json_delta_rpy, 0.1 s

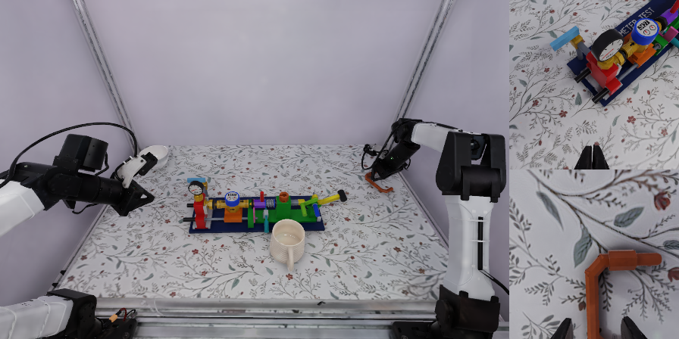R 514 -436 48, 26 14 -95, 48 -88 0, 36. L 255 292 206, 52 -43 -74, -64 -77 -1, 0. Camera -173 6 660, 77 2 -64, 1 -100 -2

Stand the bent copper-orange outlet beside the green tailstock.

{"right": {"position": {"x": 0.4, "y": 0.0, "z": -1.3}, "rotation": {"roll": -0.1, "pitch": 0.2, "yaw": 0.0}}}
